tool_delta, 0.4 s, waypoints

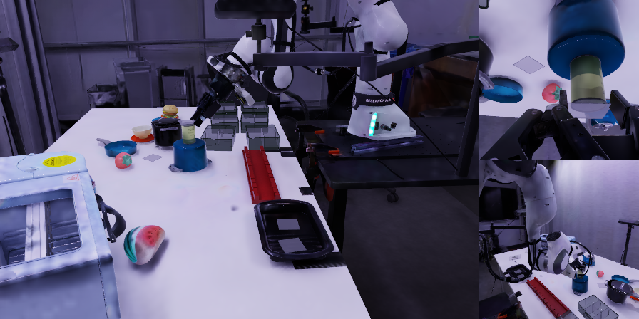R -142 382 1257, -61 77 -19, 30 0 -96, 49. Camera 534, 0 38 92, 100 0 0

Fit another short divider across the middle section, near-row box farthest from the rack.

R551392432523533540486
